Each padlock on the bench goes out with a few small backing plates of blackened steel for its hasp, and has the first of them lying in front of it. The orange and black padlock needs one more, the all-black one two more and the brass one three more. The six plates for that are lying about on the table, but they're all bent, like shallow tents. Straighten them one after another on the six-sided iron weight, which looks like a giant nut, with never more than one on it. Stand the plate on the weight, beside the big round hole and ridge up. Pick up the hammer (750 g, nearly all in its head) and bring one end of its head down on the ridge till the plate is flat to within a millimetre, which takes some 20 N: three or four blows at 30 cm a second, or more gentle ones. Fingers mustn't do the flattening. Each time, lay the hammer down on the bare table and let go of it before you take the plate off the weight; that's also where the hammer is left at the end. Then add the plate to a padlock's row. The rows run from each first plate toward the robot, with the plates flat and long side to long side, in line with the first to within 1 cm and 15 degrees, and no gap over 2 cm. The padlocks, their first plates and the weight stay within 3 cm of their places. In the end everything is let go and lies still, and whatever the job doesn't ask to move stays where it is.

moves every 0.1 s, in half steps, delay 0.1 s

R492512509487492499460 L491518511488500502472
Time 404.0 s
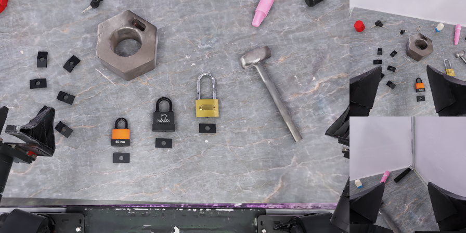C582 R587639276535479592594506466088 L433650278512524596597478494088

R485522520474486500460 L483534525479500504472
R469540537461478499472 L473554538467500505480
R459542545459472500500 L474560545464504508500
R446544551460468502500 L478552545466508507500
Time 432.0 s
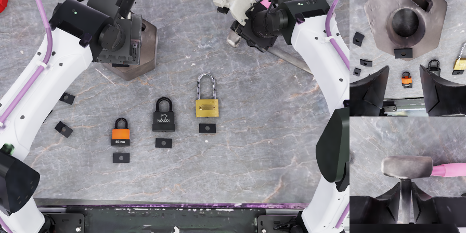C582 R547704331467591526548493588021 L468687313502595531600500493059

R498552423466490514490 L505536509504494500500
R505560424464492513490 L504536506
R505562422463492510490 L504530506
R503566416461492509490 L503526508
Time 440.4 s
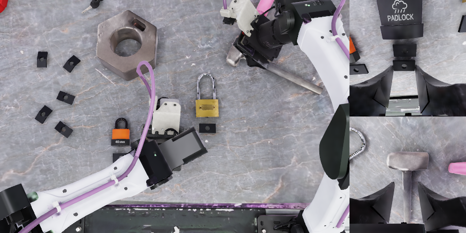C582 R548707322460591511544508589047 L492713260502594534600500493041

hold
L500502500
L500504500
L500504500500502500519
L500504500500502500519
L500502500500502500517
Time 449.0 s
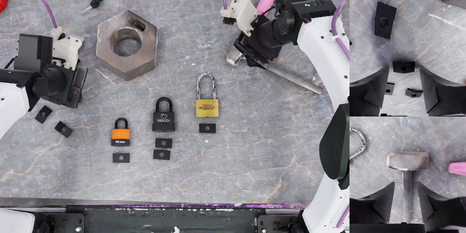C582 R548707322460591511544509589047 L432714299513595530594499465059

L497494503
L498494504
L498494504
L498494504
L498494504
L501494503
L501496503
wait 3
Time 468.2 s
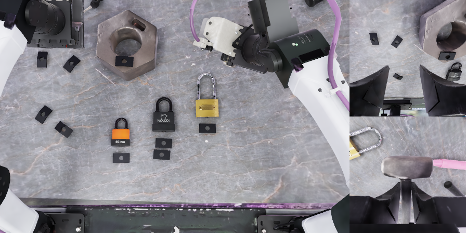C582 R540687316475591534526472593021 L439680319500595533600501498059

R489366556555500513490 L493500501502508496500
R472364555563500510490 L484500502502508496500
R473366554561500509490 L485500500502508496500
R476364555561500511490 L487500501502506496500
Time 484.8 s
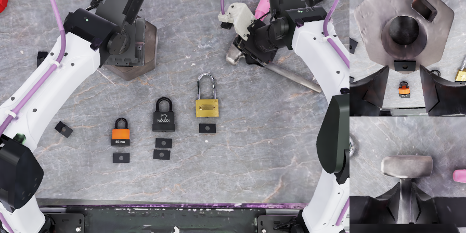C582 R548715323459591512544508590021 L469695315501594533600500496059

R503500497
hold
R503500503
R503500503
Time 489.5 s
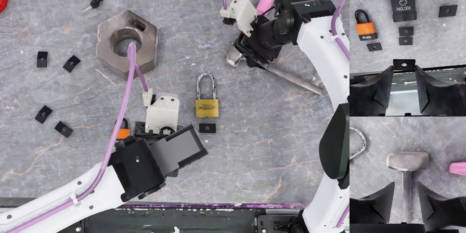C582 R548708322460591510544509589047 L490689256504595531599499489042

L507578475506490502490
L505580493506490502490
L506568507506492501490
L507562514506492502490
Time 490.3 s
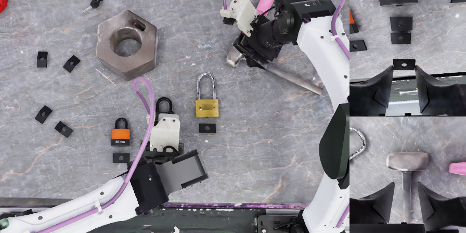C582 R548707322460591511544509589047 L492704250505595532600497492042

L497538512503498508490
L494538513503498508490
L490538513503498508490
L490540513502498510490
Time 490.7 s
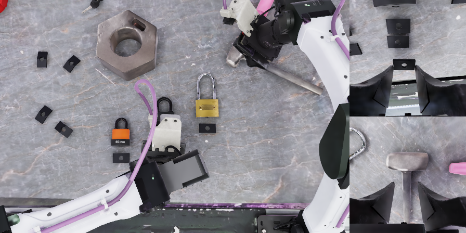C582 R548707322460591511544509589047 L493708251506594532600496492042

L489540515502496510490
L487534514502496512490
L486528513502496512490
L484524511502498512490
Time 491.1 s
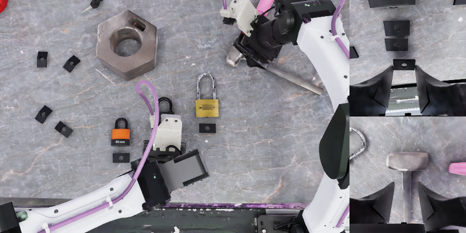C582 R548707322460591511544509589047 L494710251506594532600496493042

L484522511502498510490
L484522511502498510490
L485518509502498510490
L489512506503500508490
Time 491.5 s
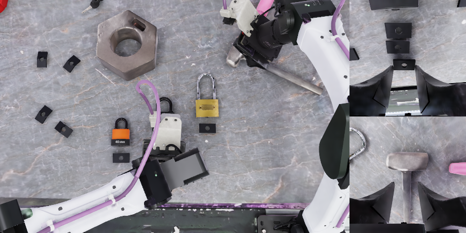C582 R548707322460591511544509589047 L493712252504594533600498494042

L494504504
hold
hold
hold
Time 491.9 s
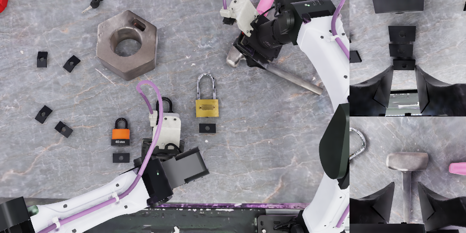C582 R548707322460591511544509589047 L492713253502594534600500494042

hold
hold
L499500497497500501519
L499500497498500499519
L499500497498500499516
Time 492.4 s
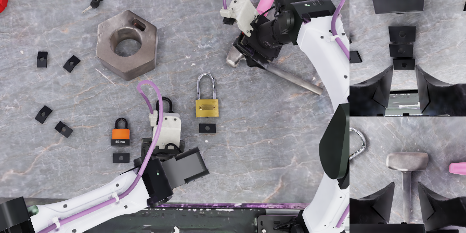C582 R548707322460591511544509589047 L492713253502594534600500494051

hold
hold
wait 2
L499476497
L499452497
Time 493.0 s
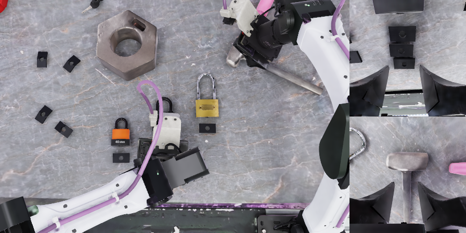C582 R548707322460591511544509589047 L492713253502594534600501494059

L501424498
L510396502
L492398514501506492500
L463414519500510496500
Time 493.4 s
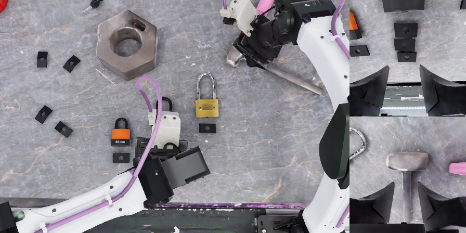C582 R548707322460591511544509589047 L491708252500594533600503493059

L431444525498516499500
L417462525499520502500
L414480522497526501500
L418486524497528501500
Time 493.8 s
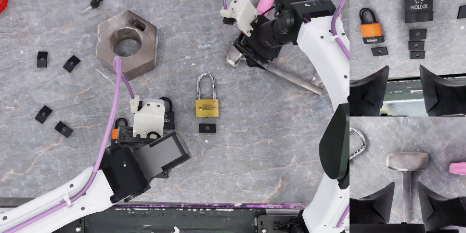C582 R548707322460591511544509589047 L481697258503594534599500490059

L425488527498530499500
L430488531499530497500
L434490532502532494500
L436490533503532493500
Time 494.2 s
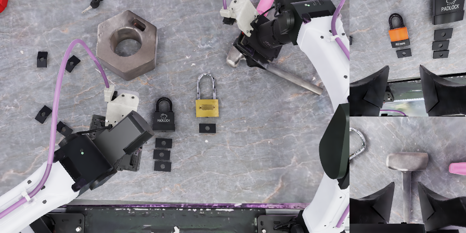C582 R548707322460591511544509589047 L466696262503595531598503481059

L437492534503532493500
L439492537503534493500
L440494539503534493500
L438496539503536493500
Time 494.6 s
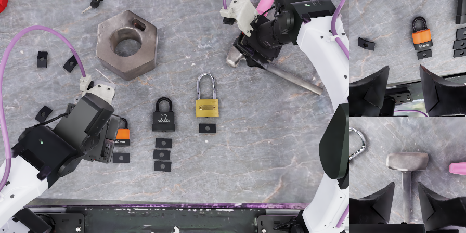C582 R548707322460591511544509589047 L452696267506595530596503473059

L440498539506536492500
L440500539506536492500
L441506540508536491500
L442510543508536491500
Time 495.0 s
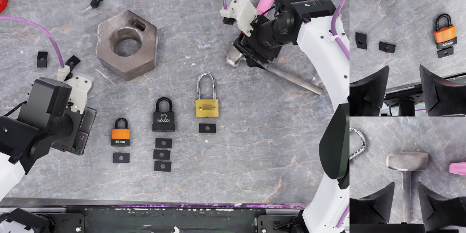C582 R548707322460591511544509589047 L439697272509596527593501464059

L457530538508538492500
L472544536508538492500
L493542527506532492500
L505540524508526492500
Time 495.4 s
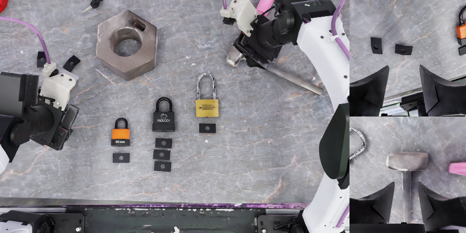C582 R548707322460591511544509589047 L429702275513596525588500453059

L515532526510522491500
L518534523510518491500
L517532521508514491500
L517526522508512491500
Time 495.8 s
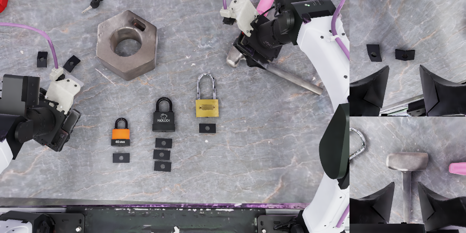C582 R548707322460591511544509589047 L429708275516596523584500445059

L515514522510508491500
L515512522508506491500
L514512519508504492500
L514516517508502492500
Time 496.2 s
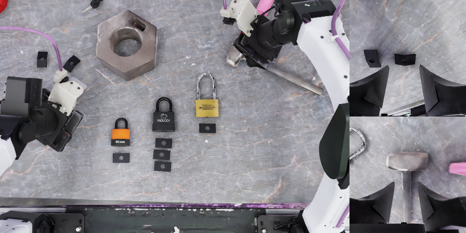C582 R548707322460591511544509589047 L429711276517596524582500443059

L513518514506502492500
L513516514506502492500
L514508517506502492500
L514504517506502492500
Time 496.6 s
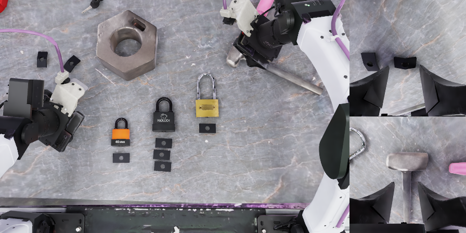C582 R548707322460591511544509589047 L429714276517596524582500443059

L513500514506502492500
L514500513506502492500
L514500513505502493500
L514500513505502493500
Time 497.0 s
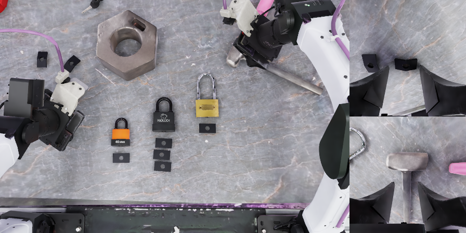C582 R548707322460591511544509589047 L429714276517595525582500443059

L513498510503502493500
L510498507502502494500
L507498503
L503498503
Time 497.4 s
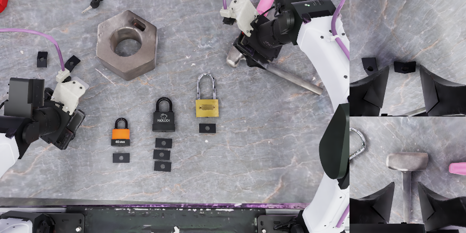C582 R548707322460591511544509589047 L430714277520594526581499442059

hold
hold
hold
L499504502500500500495
L499508502500500500495
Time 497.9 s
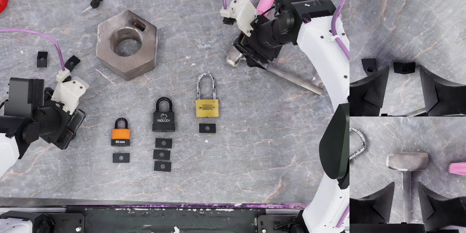C582 R548707322460591511544509589047 L431714278521594526581498442059

L499508502500500500475
L500504500500500500478
L499504497500500500484
L500504496499500502491
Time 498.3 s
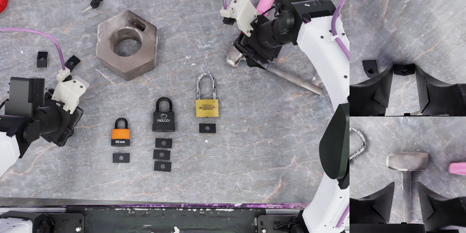C582 R548707322460591511544509589047 L431715278521594527581499442042

L500504496499500502491
L500504496499500502491
L501482498
L504460502
L514438513499492502490
L525414528500486500490
L534406543504478502490
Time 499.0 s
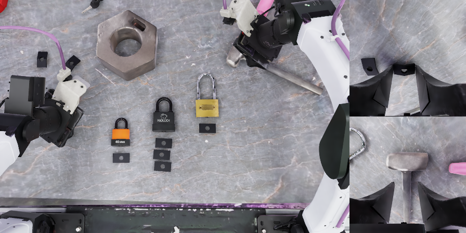C582 R548707322460591511544509589047 L432712278521595525581498441042

L536410544502472501490
L539422536498470504490
L539432536494468504490
L540440539494466504490
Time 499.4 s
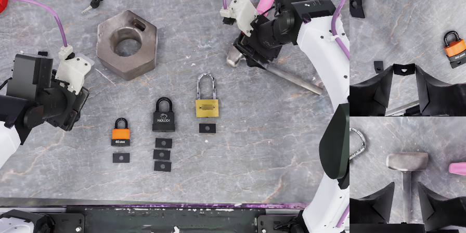C582 R548707322460591511544509589047 L439699287520593530585499447042

L539442541494466504490
L540442543496466505490
L541442546498466506490
L545446548498466504490
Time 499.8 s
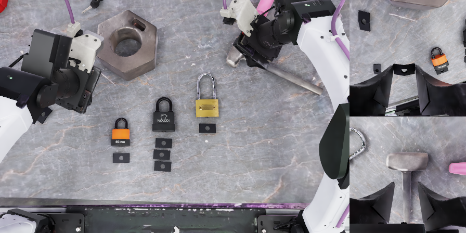C582 R548707322460591511544509589047 L446693293517594530590498456042

L543450547498466504490
L544454549498466504490
L545458552498466506490
R501506498500500500494 L549466554498466506490
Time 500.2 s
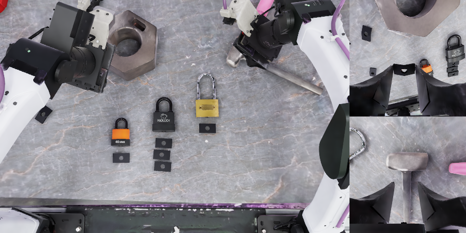C582 R548707322460591511544509589047 L456686303514594532595497468042

R502512496500500500494 L550472552498466506490
R502524496 L545490548499466506490
R502532494 L538502543499468506490
R502536490 L524506530499474506490
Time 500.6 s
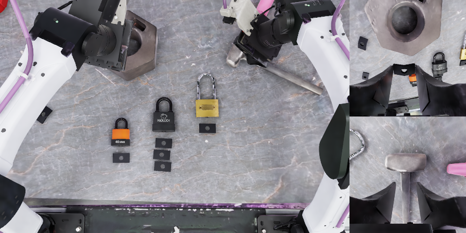C582 R548708323460591512544507590042 L466685312510594532598497479042

R501538487 L513512521502476505490
R499538487494500499500 L505512513505478504490
R499538487494500499500 L502512512505480504490
R500540485492500499500 L503516514505482504490
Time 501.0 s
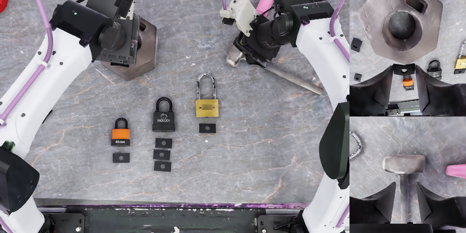C582 R548709324460590514544506590042 L469688314506595531599498487042

R501542483492500499500 L502522512505486504490
R501542483490500498500 L500518511505488504490
R502544481490500498500 L499512508505490504490
R502544481489500500500 L501510509507492505490
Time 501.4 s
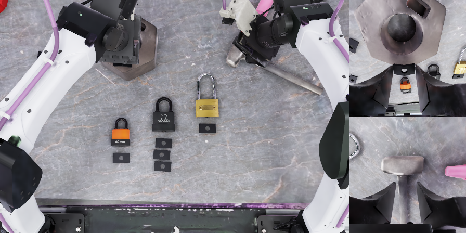C582 R548709324459590515544505590042 L470692315505595531600498491042

R502542481490500498500 L499514508505492504490
R502542481490500498500 L498516506504494506490
R502542479489500500500 L498510506505494504490
R501540478489500500500 L498504506505494504490
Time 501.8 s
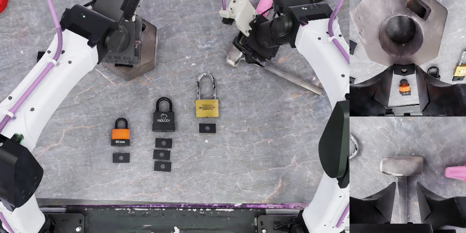C582 R548710325459590515544505590042 L470694315505595531600498492042

R501540478489500500500 L496500505505494504490
R501538478489500500500 L498496506505494504490
R502534481490500498500 L498496506505494504490
R501520487494500499500 L496496505505494504490
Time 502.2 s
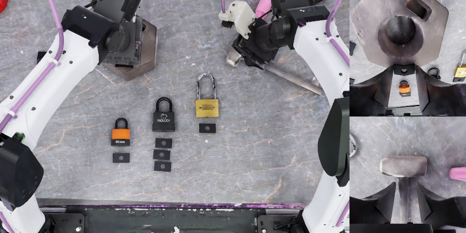C582 R548714323460591512544507590042 L470695316505595531600498492042

R499504497 L496496505505494504490
L497496503503496503490
L497496501
hold
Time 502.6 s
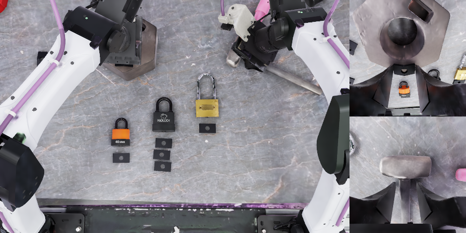C582 R548715322460591511544509589042 L470695316502594533600499494042

hold
hold
hold
R499502497500500500460 L500498500500500500518
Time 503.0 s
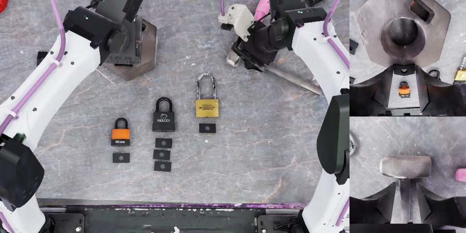C582 R548715322460591511544509589042 L469695316502594533600500495042

R499502497500500500460 L500498500500500500518
R499500497498500499472 L500498500500500500516
R500500500500500500479
R500500500500500500479
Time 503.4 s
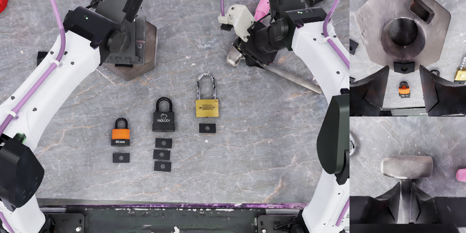C582 R548715322460591511544509589021 L469695316502594533600500495059

R500500500500500500479
hold
R500472500 L500474500
R500444500 L500452500
R497418501511498496490 L500426500
R497390503523494492490 L497414501
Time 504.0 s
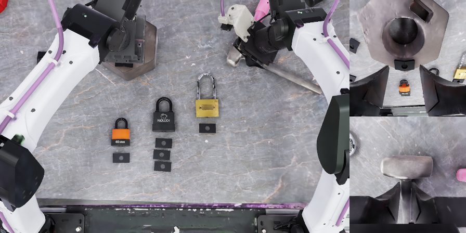C582 R548715321460591510544509589021 L470691316502594533600500495059

R493364510536492492490 L469436495
R492340514547490492490 L441460494
R491344527549492497490 L444484489494502504500
R491360542547494503490 L456486492
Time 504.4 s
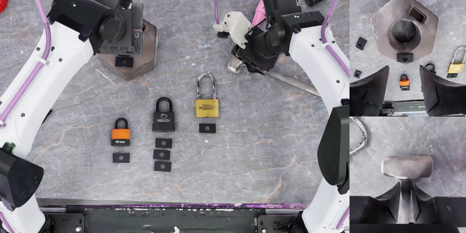C582 R548710317467594509542506591021 L468683318502594534600500496059

R491360546549492502490 L450482494
R491358542554490497490 L437480495499506497500
R487338540563488495490 L416480499499506497500
R484342543559488499490 L433482499
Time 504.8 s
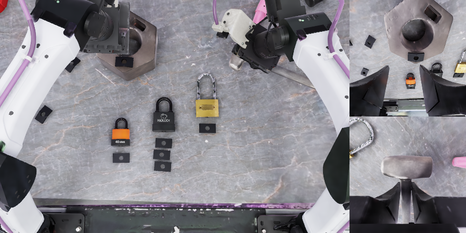C582 R548703316470594516540497592021 L460682318500595532600501497059

R485354550555490504490 L462484497502506496500
R486352557558490503490 L467486497502510496500
R483346554564490499490 L452488499502510496500
R486352553561492500490 L457486499502510494500
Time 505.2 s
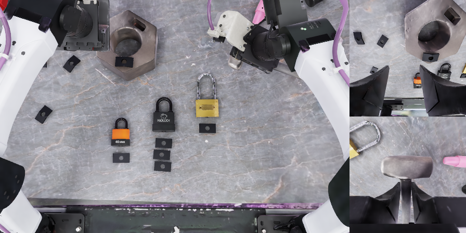C582 R546696316471593523535488593021 L452682318499595532600502498059

R484356552557492505490 L466484503504506495500
R480344552561490505490 L461482505506508496500
R486360553557494505490 L475486502504508495500
R467350551565492502490 L455486504504508495500
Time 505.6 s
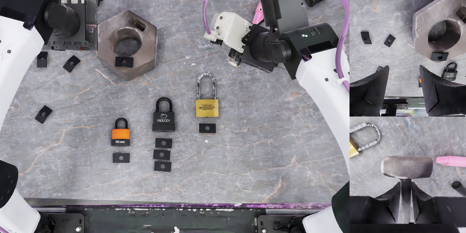C582 R545690316473592529532480593021 L446681318499595531600502497059

R468356549561492505490 L461486505507506494500
R472364551559494506490 L475486502506506496500
R463354551563494505490 L463484504507508494500
R473362554560496506490 L475484507507508494500
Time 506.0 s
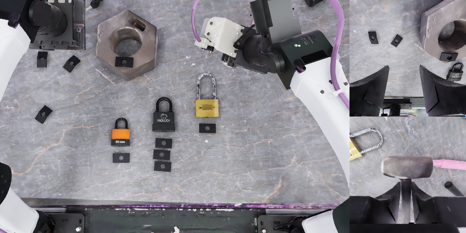C582 R541687315474590534527473593021 L440681319499595531600502497059

R481366555558498507490 L478486506507506494500
R484368556554498510490 L488486503506506496500
R466362555562496507490 L481486503504508495500
R467364556562498507490 L484486502504508495500
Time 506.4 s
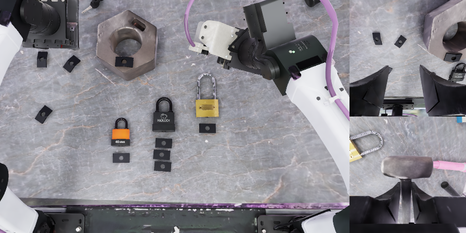C582 R539685315475590537525469592021 L437681319499595531600502497059

R468364554559496510490 L484486502504506495500
R476364555555498513490 L491486501504506495500
R489364561555502515490 L497486501504506495500
R494364560553502514490 L498486499505506493500
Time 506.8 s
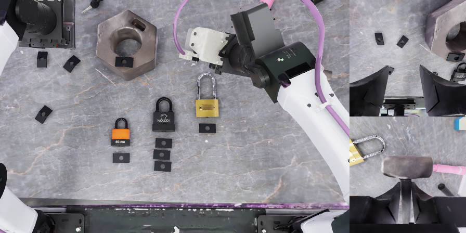C582 R535685314476589539521465592021 L435681320499595531600502497059

R494364559552502516490 L498486499505504493500
R466360553560498513490 L480486502506504496500
R438370547566494509490 L481490503
R412390538568492503490 L485498504
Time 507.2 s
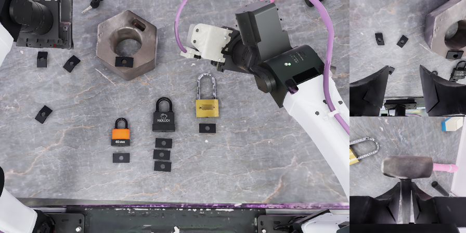C582 R535678317476584549521456587021 L434679319502595532600500495059

R393422526563488501490 L497504503
R393446517559488499490 L502506501
R403452519557492498490 L502506501
R412444527562498498490 L502506501
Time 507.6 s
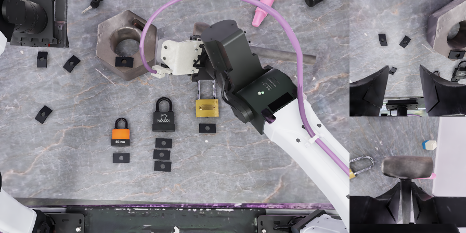C582 R520673315472574561510439578021 L433679320502594533600500495059

R411432534567500501490 L502504501
R409432539570502504490 L502504501
R404444535568502503490
R403456532565502502490
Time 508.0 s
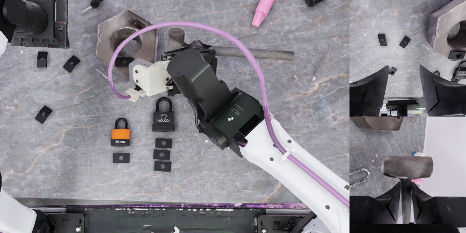C582 R507671314470562573501424565021 L433679320502594533600500494059

R405462529562502503490
R410460527562502503490
R438450528553506510490
R445442526552508511490
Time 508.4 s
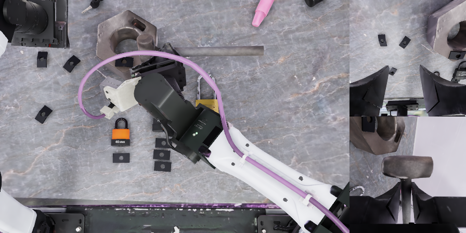C582 R493674313468550580490414550021 L433679320502594533600500494059

R452436525550508515490
R453438523548510514490
R461444520543510516490
R463446515539508517490
